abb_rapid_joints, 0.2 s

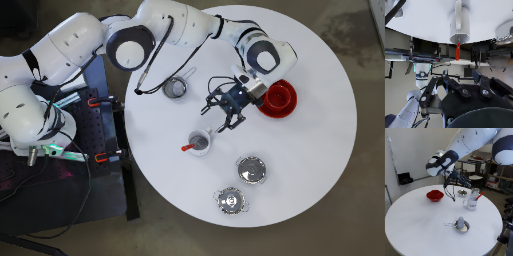R joints 27 75 -43 -58 7 65 140, 516 -86 222, -81 -40 -42, 45 -89 -1, 73. Camera 399 -397 1415, 5 25 -97, 98 -19 0
MoveAbsJ [26.6,74.6,-43.5,-58.4,6.8,65.2,140.1], vmax, fine, tool0;
g_MoveTo 73.3;

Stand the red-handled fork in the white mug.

MoveAbsJ [26.1,76.7,-43.7,-55.8,5.9,64.3,139.5], vmax, fine, tool0;
g_MoveTo 87.6;
